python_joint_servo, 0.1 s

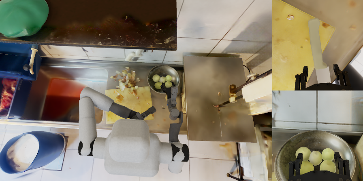R joints -21 9 3 -120 8 24 5, 471 -234 424, 96 12 -24, 12 -99 1, 72. L joints -79 15 103 -123 -145 26 75, 199 -48 351, 13 -16 -98, -78 -63 0, 62. Camera 44 -17 1550, 30 2 -95, 6 -100 0
right.servo_j([-0.367, 0.162, 0.059, -2.096, 0.148, 0.427, 0.095])
right.gripper.move(0.072)
left.servo_j([-1.374, 0.257, 1.801, -2.151, -2.532, 0.461, 1.316])
left.gripper.move(0.062)

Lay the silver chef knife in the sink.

left.servo_j([-1.359, 0.247, 1.820, -2.127, -2.500, 0.462, 1.299])
left.gripper.move(0.061)
